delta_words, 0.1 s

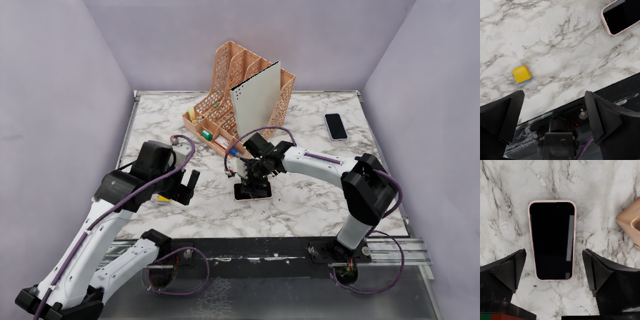R 45 792 341, -49 87 -5, -10 0 99, 82. L -186 657 277, 24 83 50, 91 0 -42, 85. Camera 851, 0 87 49, 100 0 0

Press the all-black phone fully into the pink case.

R left 1 down 9 near 1 tipaway 0 open 3 L right 0 tipaway 0 open 1
